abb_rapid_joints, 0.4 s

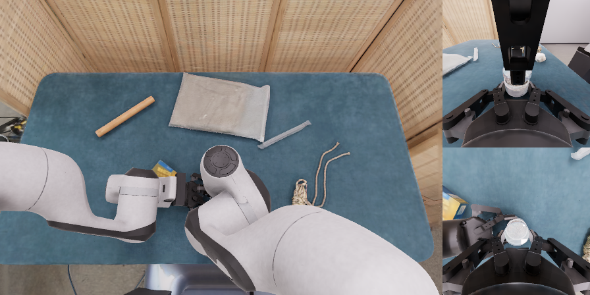R joints 18 16 13 -139 -9 154 -13, 413 7 64, -1 -1 -100, 11 -99 0, 56. L joints 39 44 -42 -139 -82 142 126, 413 23 17, 9 -91 -41, -99 -10 0, 53. Camera 263 -6 860, 36 3 -93, 10 -100 0
T_ROB_R: MoveAbsJ [17.7,15.8,13.2,-139.4,-8.6,154.1,-13.0], vmax, fine, tool0;
T_ROB_R: g_MoveTo 55.8;
T_ROB_L: MoveAbsJ [39.3,44.4,-41.9,-138.5,-82.0,142.0,125.7], vmax, fine, tool0;
T_ROB_L: g_MoveTo 52.7;

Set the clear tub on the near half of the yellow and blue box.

T_ROB_R: MoveAbsJ [17.9,18.0,12.6,-139.3,-9.3,156.6,-12.3], vmax, fine, tool0;
T_ROB_R: g_MoveTo 15.8;
T_ROB_L: MoveAbsJ [39.4,44.3,-41.9,-138.5,-81.9,142.0,125.7], vmax, fine, tool0;
T_ROB_L: g_MoveTo 12.8;
